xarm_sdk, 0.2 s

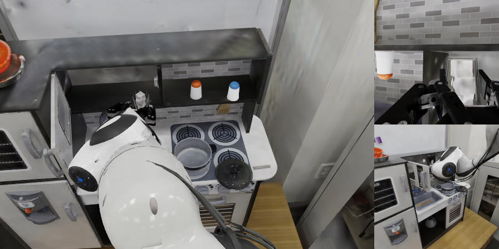R 800 9 243, 88 -39 -29, 40 92 -1, 43. Camera 142 0 858, 66 -13 -74, -18 -98 0
arm.set_servo_cartesian([800.1, 8.6, 242.6, -177.0, 73.4, 159.2])
arm.set_gripper_position(415)

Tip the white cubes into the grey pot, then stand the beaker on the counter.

arm.set_servo_cartesian([749.8, 13.5, 250.1, -179.6, 72.4, 155.8])
arm.set_gripper_position(31)
